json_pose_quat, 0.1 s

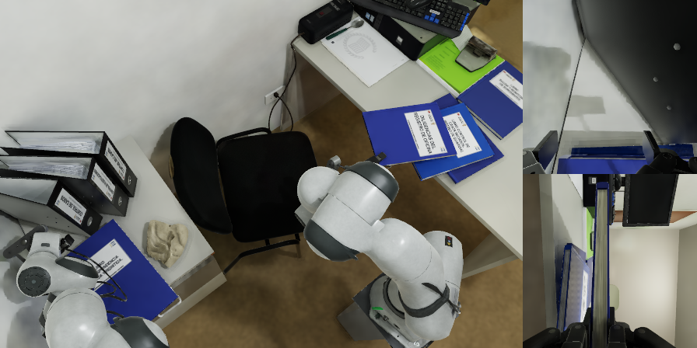R 359 -564 105, 3 -100 0, 1 0 100, 19. L 745 456 86, 53 5 -85, 10 -100 0, 89. Camera 137 105 1358, 31 -23 -92, -60 -80 0
{"right": {"position": [0.359, -0.564, 0.105], "rotation": [0.708, 0.706, 0.013, 0.010], "gripper": 0.019}, "left": {"position": [0.745, 0.456, 0.086], "rotation": [0.014, -0.960, -0.046, -0.276], "gripper": 0.089}}

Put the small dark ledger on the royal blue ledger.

{"right": {"position": [0.353, -0.609, 0.100], "rotation": [0.717, 0.695, -0.032, -0.045], "gripper": 0.000}}
